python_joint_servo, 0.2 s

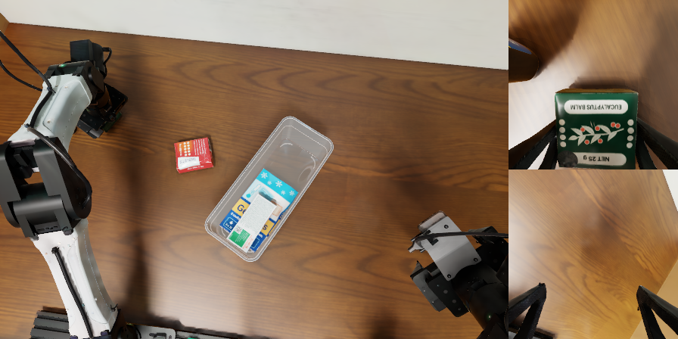R joints -14 55 57 -61 -1 -59, 232 -303 214, 49 -11 -86, 59 -69 43, 87. L joints 15 143 116 -52 -14 -47, 496 431 13, 12 30 -95, 89 -45 -3, 62. Camera 156 -1 761, 31 5 -95, 12 -99 -1
right.servo_j([-0.237, 0.956, 0.997, -1.069, -0.017, -1.036])
right.gripper.move(0.087)
left.servo_j([0.261, 2.488, 2.027, -0.914, -0.242, -0.818])
left.gripper.move(0.062)

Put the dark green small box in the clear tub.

right.gripper.move(0.088)
left.servo_j([0.261, 2.445, 2.039, -0.931, -0.240, -0.810])
left.gripper.move(0.055)
